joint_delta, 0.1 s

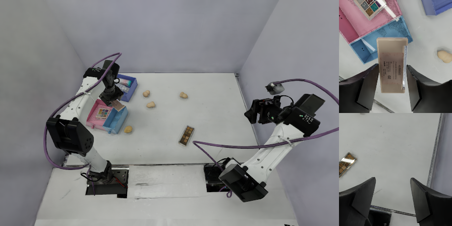R joints -49 59 78 -73 -45 -45, 209 -391 300, 80 16 -57, 20 -98 1, 61. L joints -10 98 96 -72 -21 -54, 353 275 198, 32 30 -90, 72 -70 2, 46. Camera -125 2 855, 52 -3 -86, -3 -100 2

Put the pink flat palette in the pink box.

R500500500500500500501 L573488502473482487455
